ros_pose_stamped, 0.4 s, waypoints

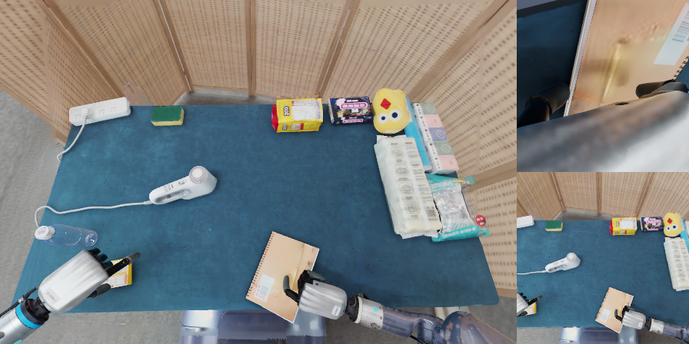R 222 -138 29, 37 33 -87, 8 92 38, 67, tips 13 78 140, 6 137 153, -5 80 82, -21 79 76, -36 78 70. L 239 320 140, 13 -31 -94, 71 -64 30, 95, tips -8 65 145, -2 154 153, 12 74 84, 26 81 77, 40 82 66. Camera 269 -17 749, 36 1 -93, 2 -100 0
right_pose: {position: {x: 0.2219, y: -0.1385, z: 0.0285}, orientation: {x: 0.076, y: 0.964, z: 0.184, w: 0.176}}
right_gripper: {position: 0.0670}
right_thumb: {thumb_x: 0.0127, thumb_y: 0.0777, thumb_z: 0.1397}
right_index: {index_x: 0.0057, index_y: 0.1368, index_z: 0.1531}
right_middle: {middle_x: -0.0054, middle_y: 0.0797, middle_z: 0.0822}
right_ring: {ring_x: -0.0214, ring_y: 0.0785, ring_z: 0.0761}
right_little: {little_x: -0.0360, little_y: 0.0783, little_z: 0.0704}
left_pose: {position: {x: 0.2388, y: 0.3196, z: 0.1405}, orientation: {x: 0.904, y: 0.391, z: -0.004, w: 0.170}}
left_gripper: {position: 0.0953}
left_thumb: {thumb_x: -0.0084, thumb_y: 0.0647, thumb_z: 0.1448}
left_index: {index_x: -0.0021, index_y: 0.1539, index_z: 0.1527}
left_middle: {middle_x: 0.0119, middle_y: 0.0744, middle_z: 0.0838}
left_ring: {ring_x: 0.0258, ring_y: 0.0810, ring_z: 0.0767}
left_little: {little_x: 0.0404, little_y: 0.0823, little_z: 0.0661}

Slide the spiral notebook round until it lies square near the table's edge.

right_pose: {position: {x: 0.2712, y: -0.1073, z: 0.0285}, orientation: {x: 0.074, y: 0.964, z: 0.184, w: 0.180}}
right_gripper: {position: 0.0643}
right_thumb: {thumb_x: 0.0127, thumb_y: 0.0776, thumb_z: 0.1397}
right_index: {index_x: 0.0057, index_y: 0.1369, index_z: 0.1531}
right_little: {little_x: -0.0360, little_y: 0.0783, little_z: 0.0703}
left_pose: {position: {x: 0.2388, y: 0.3199, z: 0.1402}, orientation: {x: 0.904, y: 0.391, z: -0.004, w: 0.171}}
left_gripper: {position: 0.1010}
left_thumb: {thumb_x: -0.0084, thumb_y: 0.0663, thumb_z: 0.1442}
left_index: {index_x: -0.0017, index_y: 0.1525, index_z: 0.1529}
